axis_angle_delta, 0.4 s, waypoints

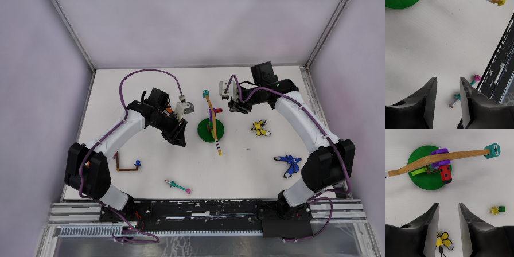R 353 -112 217, 25 69 -68, 96 -8 28, 27. L 244 82 147, -1 -68 -73, -78 -44 43, 29. Camera -150 17 968, 48 2 -88, -1 -100 -3

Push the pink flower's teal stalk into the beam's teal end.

right position: 0.0 0.0 0.0; rotation: -0.31 0.95 0.01 0.1; gripper: 2.7
left position: -4.9 1.0 -2.4; rotation: 0.60 -0.35 -0.72 23.4; gripper: 2.9
